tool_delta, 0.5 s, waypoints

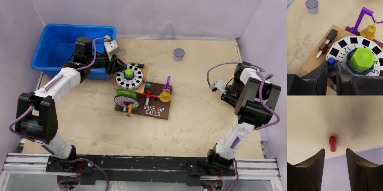R 486 931 445, 14 99 -8, 54 0 84, 36. L -76 750 552, 90 30 32, 35 -3 -94, 13. Camera 963, 1 88 47, 100 -2 0

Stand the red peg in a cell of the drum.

R506496517500501501499 L529501492500504504487
